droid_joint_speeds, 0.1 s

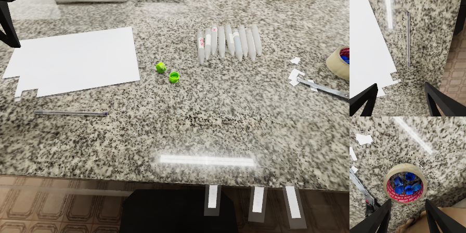R joints -121 66 119 -96 -102 12 89, 511 -381 76, -2 0 -100, 62 -78 -1, 51. L joints 136 -63 -122 121 109 -41 -88, 388 265 119, 1 0 -100, -100 3 -1, 69. Torso joints 100. Base. Camera 220 27 258, 50 0 -87, 1 -100 1

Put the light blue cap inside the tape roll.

[-0.34, -0.33, 0.13, -0.10, -0.17, -0.19, 0.00, 0.30, 0.00, 0.00, 0.00, 0.00, 0.00, 0.00, 0.00, 0.30, 0.000, 0.000, 0.000, 0.00]
